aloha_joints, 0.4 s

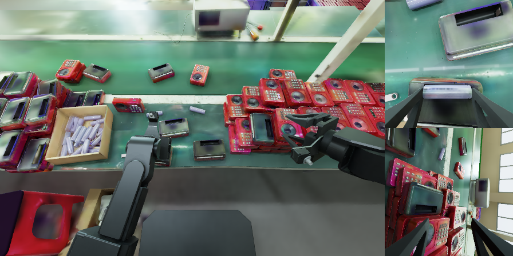R joints -7 69 47 -120 21 7 14, 453 -237 198, 72 48 -50, 52 10 85, 57. L joints -5 -2 -14 103 -3 10 -72, 460 148 53, 44 1 -90, -6 -100 -5, 65. Torso joints 40. Base. Camera 218 24 597, 50 0 -86, 0 -100 0
[-0.091, -0.040, -0.249, 1.804, -0.056, 0.182, -1.263, 0.65, -0.130, 1.199, 0.814, -2.088, 0.369, 0.126, 0.253, 0.57, 0.040, 0.000, 0.000, 0.000]

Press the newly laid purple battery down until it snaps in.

[-0.013, -0.040, -0.233, 1.790, -0.021, 0.166, -1.511, 0.80, -0.130, 1.199, 0.814, -2.088, 0.369, 0.126, 0.253, 0.58, 0.040, 0.000, 0.000, -0.001]
